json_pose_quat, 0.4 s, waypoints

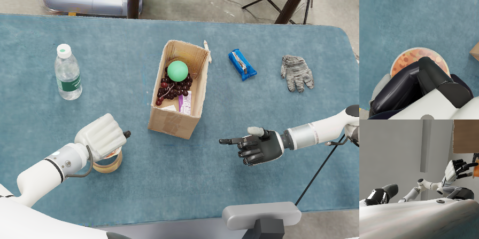R 303 -73 179, 11 80 59, 3 59 -81, 77, tips -6 85 131, -20 147 149, -16 82 75, -38 83 72, -49 78 67. L 311 252 120, 20 6 -98, 40 -92 3, 89, tips 10 71 136, 32 150 147, 25 75 72, 42 70 77, 58 68 66. Camera 9 204 880, 43 -17 -89, -7 -99 15
{"right": {"position": [0.303, -0.073, 0.179], "rotation": [0.891, -0.451, 0.042, -0.040], "gripper": 0.077, "thumb": [-0.006, 0.085, 0.131], "index": [-0.020, 0.147, 0.149], "middle": [-0.016, 0.082, 0.075], "ring": [-0.038, 0.083, 0.072], "little": [-0.049, 0.078, 0.067]}, "left": {"position": [0.311, 0.252, 0.120], "rotation": [0.008, -0.973, -0.205, -0.104], "gripper": 0.089, "thumb": [0.010, 0.071, 0.136], "index": [0.032, 0.150, 0.147], "middle": [0.025, 0.075, 0.072], "ring": [0.042, 0.070, 0.077], "little": [0.058, 0.068, 0.066]}}

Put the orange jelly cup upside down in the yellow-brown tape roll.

{"right": {"rotation": [0.891, -0.451, 0.042, -0.039], "gripper": 0.085}, "left": {"position": [0.312, 0.255, 0.113], "rotation": [0.023, -0.973, -0.207, -0.103], "gripper": 0.043}}
